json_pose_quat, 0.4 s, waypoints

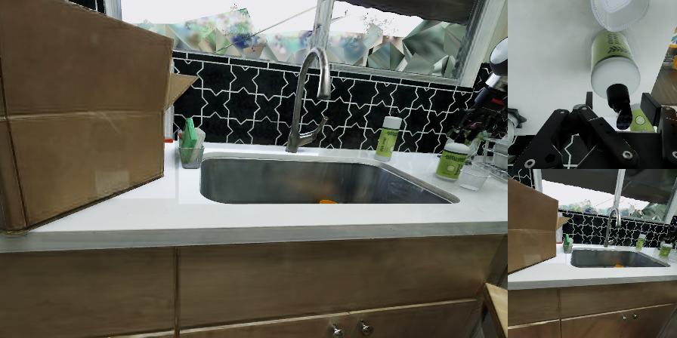R 539 274 394, 28 24 -93, -66 75 -1, 62. Camera -517 424 489, 81 49 -32, 54 -83 10
{"arm": {"position": [0.539, 0.274, 0.394], "rotation": [0.177, -0.349, 0.918, 0.063], "gripper": 0.062}}

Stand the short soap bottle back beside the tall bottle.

{"arm": {"position": [0.536, 0.275, 0.393], "rotation": [0.178, -0.355, 0.915, 0.070]}}
